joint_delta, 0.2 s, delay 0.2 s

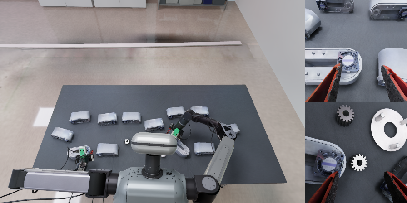R joints 26 143 -82 15 -68 -101, 403 -132 107, -29 44 -85, 44 85 29, 57. L joints 30 87 -33 130 70 -119, 242 447 102, 80 15 -58, 18 -98 1, 57. Camera -129 7 1303, 57 1 -82, 5 -100 2

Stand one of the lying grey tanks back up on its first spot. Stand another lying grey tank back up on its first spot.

R506503599310526550501 L539527506553527507501
